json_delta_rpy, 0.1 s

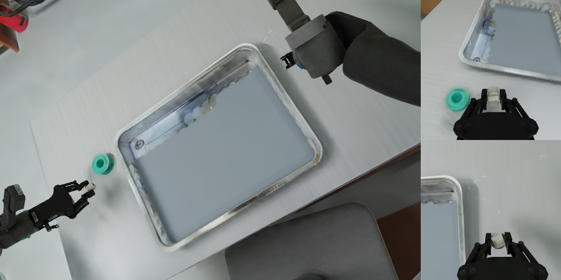R 493 -226 104, 49 10 -87, 19 -98 0, 23. L 380 356 104, 34 -80 -49, -92 -39 -1, 22. Camera 98 -245 844, 34 31 -89, -24 -88 -40

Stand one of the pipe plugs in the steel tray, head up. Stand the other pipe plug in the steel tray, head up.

{"right": {"position": {"x": -1.3, "y": 13.5, "z": 0.3}, "rotation": {"roll": 0.2, "pitch": 0.0, "yaw": 0.2}, "grip": 0.12}, "left": {"position": {"x": 3.4, "y": -9.0, "z": 1.1}, "rotation": {"roll": 3.3, "pitch": 1.3, "yaw": -2.1}, "grip": 0.11}}
